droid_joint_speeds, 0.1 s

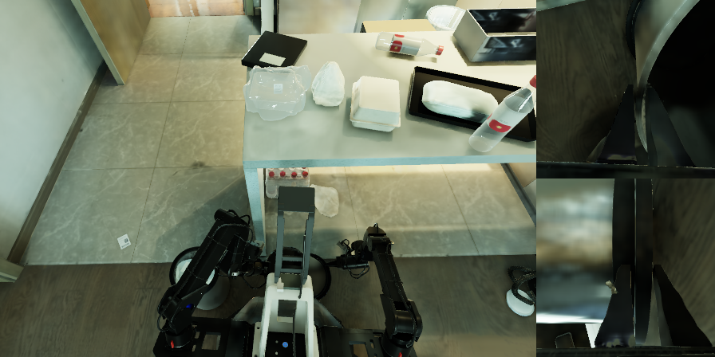R joints -3 173 -99 -9 66 -16, 284 -199 99, -3 92 -40, 14 -39 -91, 12. L joints -38 138 -24 -79 5 -19, 219 82 274, 30 -44 -84, -22 -89 39, 5. Camera -112 43 1477, 54 4 -84, 5 -100 -1

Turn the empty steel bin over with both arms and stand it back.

[-0.03, -0.03, 0.01, -0.01, 0.06, 0.03, 1.00, 0.00, -0.05, 0.02, -0.03, 0.02, -0.02, 1.00]
